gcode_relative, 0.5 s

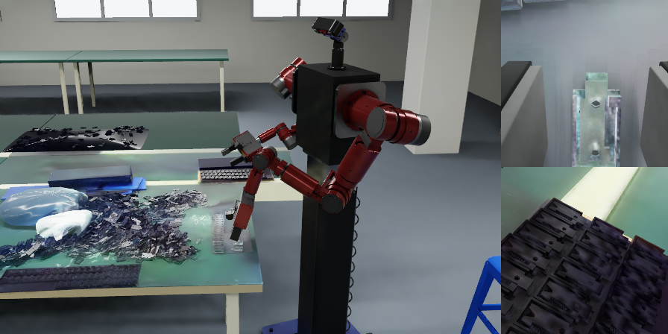R 280 -428 94, 91 2 -41, 14 -95 28, 78. L 454 176 38, 28 -12 -95, -40 -92 0, 29. Camera 953 1674 855, -33 -88 -34, -94 35 0

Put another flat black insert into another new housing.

T2 G91 G1 X5.4 Y-3.7 Z5.3 A-0.5 B-0.8 C-0.4 S36.7
